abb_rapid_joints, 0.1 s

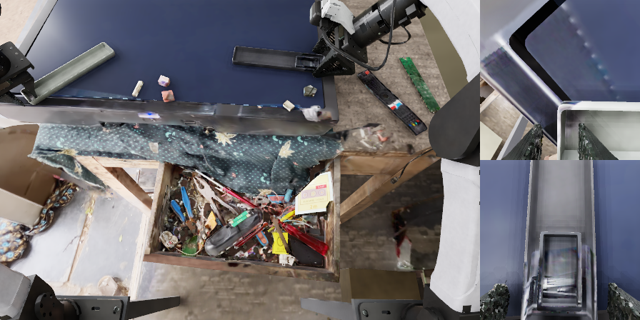R joints 5 142 142 -81 -36 -75, 497 -163 126, 7 60 -80, 99 -12 0, 68. L joints 15 115 104 -71 -5 -31, 397 436 124, 10 12 -99, 72 -69 -1, 27. Camera 53 2 552, 43 0 -90, 1 -100 0
T_ROB_R: MoveAbsJ [4.9,142.3,141.9,-80.5,-36.1,-75.5], vmax, fine, tool0;
T_ROB_R: g_MoveTo 68.2;
T_ROB_L: MoveAbsJ [15.3,115.3,104.0,-71.2,-5.0,-31.0], vmax, fine, tool0;
T_ROB_L: g_MoveTo 26.7;

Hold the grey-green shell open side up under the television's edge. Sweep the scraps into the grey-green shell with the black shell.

T_ROB_R: MoveAbsJ [4.9,142.3,141.9,-80.5,-36.3,-75.5], vmax, fine, tool0;
T_ROB_R: g_MoveTo 26.4;
T_ROB_L: MoveAbsJ [15.4,115.1,103.7,-71.0,-5.0,-31.0], vmax, fine, tool0;
T_ROB_L: g_MoveTo 0.0;
